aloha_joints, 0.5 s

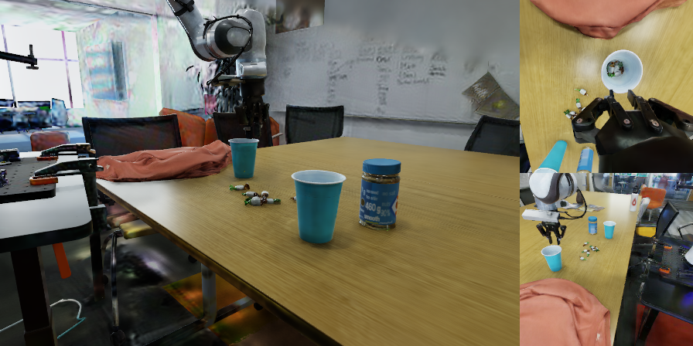R joints 22 48 -12 -92 12 141 73, 679 146 142, 3 0 -100, 93 36 3, 36. Camera 158 -759 267, 50 83 -23, 86 -51 0
[0.386, 0.830, -0.202, -1.609, 0.205, 2.465, 1.278, 0.42]

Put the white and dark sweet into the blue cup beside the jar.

[0.305, 0.768, -0.218, -1.708, 0.213, 2.474, 1.205, 0.41]
